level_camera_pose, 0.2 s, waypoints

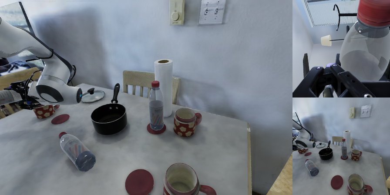R -664 277 604, -100 -3 7, -4 99 -10, 64. Camera 452, -3 48 88, 100 7 0
R334569401400497507496599490064

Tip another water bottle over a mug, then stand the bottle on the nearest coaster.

R333570403401489504489597481024
